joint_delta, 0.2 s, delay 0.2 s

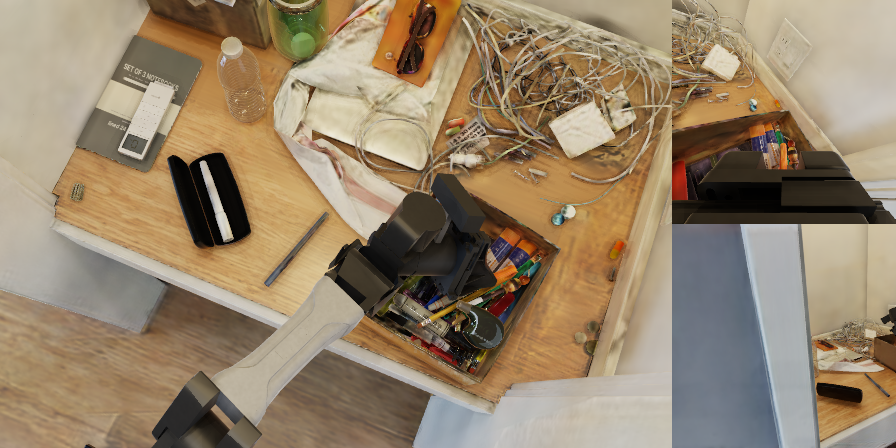R joints -17 157 136 -10 38 -17, 601 -305 86, 47 -78 -40, -56 -62 55, 10. Camera 360 -186 1007, 23 11 -97, 45 -89 0

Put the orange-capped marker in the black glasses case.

R508503544437510508490
